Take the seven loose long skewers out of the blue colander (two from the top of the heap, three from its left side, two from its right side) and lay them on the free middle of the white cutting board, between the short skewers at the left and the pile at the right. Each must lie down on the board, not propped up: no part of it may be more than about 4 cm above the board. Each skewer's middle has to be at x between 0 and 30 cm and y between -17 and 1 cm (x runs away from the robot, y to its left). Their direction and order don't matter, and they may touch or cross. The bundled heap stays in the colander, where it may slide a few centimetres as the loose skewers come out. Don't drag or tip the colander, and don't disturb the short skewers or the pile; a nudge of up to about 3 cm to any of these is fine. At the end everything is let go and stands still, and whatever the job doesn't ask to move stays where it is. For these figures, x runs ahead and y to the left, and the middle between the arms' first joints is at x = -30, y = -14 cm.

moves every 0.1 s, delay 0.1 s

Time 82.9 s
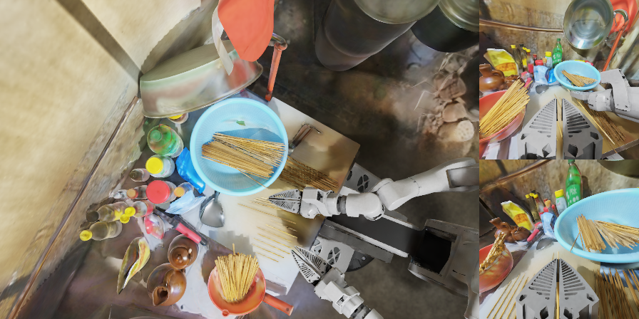C586 R524822236416554502520527594003e677787248 L541794198435547560564492576011e647738079

R502520498
R502518497
R502517497
R501514497
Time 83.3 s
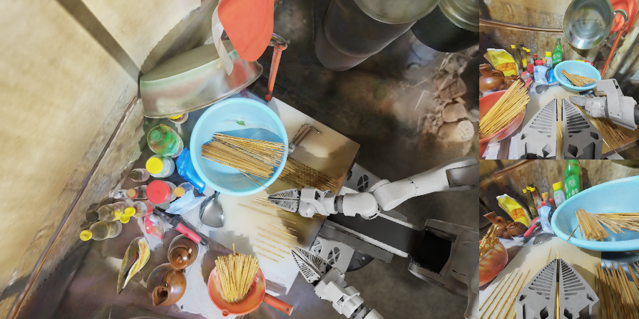C586 R524830236416555502520527594003e679787249 L541794198435547560564492576011e647738079

R501510498
R502508498
R501507497
R502507496
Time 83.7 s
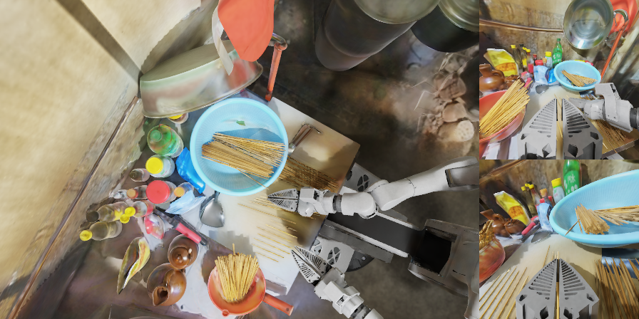C586 R525834237416555503520527594003e679786249 L541794198435547560564492576011e647738079

R501506497
R501506497
R501507497
R501504497
